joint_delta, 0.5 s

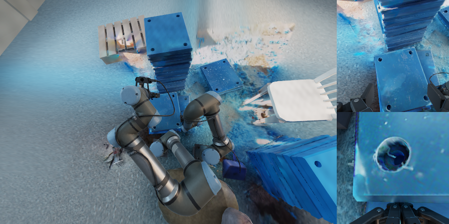R joints -52 -142 -135 -2 114 -64, 296 -14 82, -34 26 -90, 93 20 -29, 1. L joints -45 -53 -109 -86 72 40, 370 272 727, 49 3 -87, 2 -100 -2, 88. Camera 75 74 1317, 29 9 -95, 12 -99 -6

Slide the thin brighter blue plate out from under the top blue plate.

R508498499509511512499
